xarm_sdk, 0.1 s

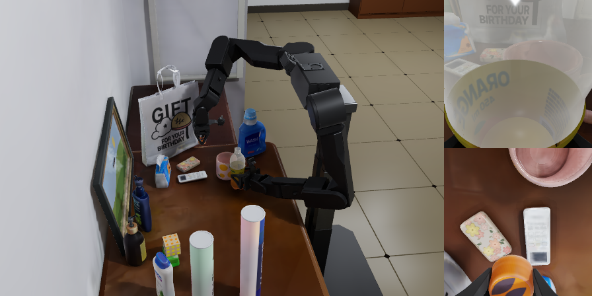R 412 -205 183, 0 0 -100, -10 100 0, 32. L 262 -85 77, 65 -75 -15, -75 -66 0, 60. Camera 487 1509 1312, -8 -82 -56, -100 10 0
right.set_servo_cartesian([411.6, -204.6, 183.1, -179.8, -0.3, -174.5])
right.set_gripper_position(270)
left.set_servo_cartesian([261.5, -85.1, 76.7, -179.8, -81.6, -49.3])
left.set_gripper_position(507)

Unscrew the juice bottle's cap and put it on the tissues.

right.set_servo_cartesian([438.8, -225.7, 167.2, -179.9, 0.3, -182.2])
right.set_gripper_position(0)
left.set_servo_cartesian([261.6, -85.4, 76.7, -180.4, -81.5, -48.6])
left.set_gripper_position(180)
